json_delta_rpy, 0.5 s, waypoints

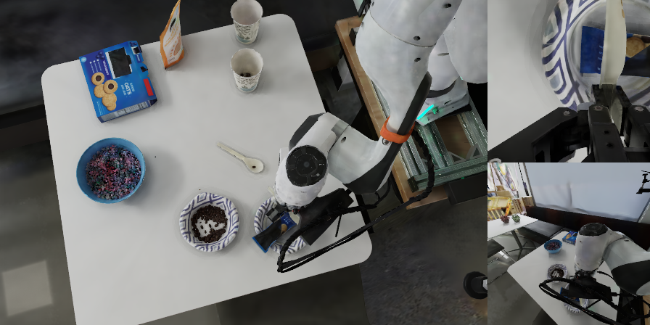R 437 220 84, 0 0 -100, 89 46 0, 11. Camera 590 391 1126, -7 -28 -96, -97 26 0

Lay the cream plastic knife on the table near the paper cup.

{"arm": {"position": {"x": -35.7, "y": -130.0, "z": -7.5}, "rotation": {"roll": -3.4, "pitch": 3.4, "yaw": 26.5}, "grip": 0.00}}
